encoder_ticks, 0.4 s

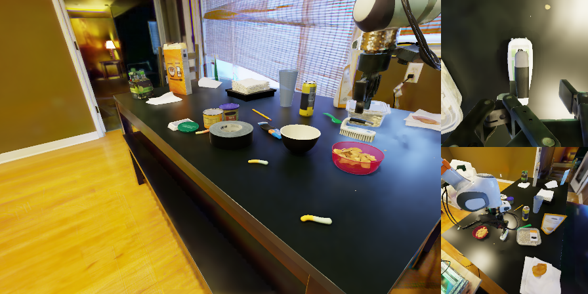R joints -16 15 -14 -140 6 154 -36, 412 -242 107, -2 0 -100, -4 100 0, 53. Camera 169 512 327, 71 -53 -45, -62 -78 -6
1871,2215,1891,451,2117,3806,1633,53

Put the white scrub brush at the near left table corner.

1846,2241,1899,474,2150,3813,1594,52
